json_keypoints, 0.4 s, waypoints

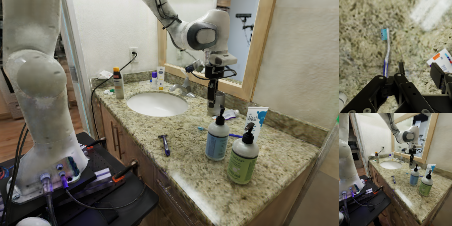R 540 -242 109, 2 -5 -100, 92 38 0, 44. Camera -95 -575 400, 66 61 -44, 68 -73 1
{"arm": {"points": [537.9, -236.8, 229.2, 510.1, -254.8, 109.5, 569.6, -230.1, 109.3]}}

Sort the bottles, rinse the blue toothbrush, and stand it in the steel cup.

{"arm": {"points": [506.2, -295.1, 194.9, 474.9, -303.5, 74.9, 537.5, -287.7, 74.9]}}
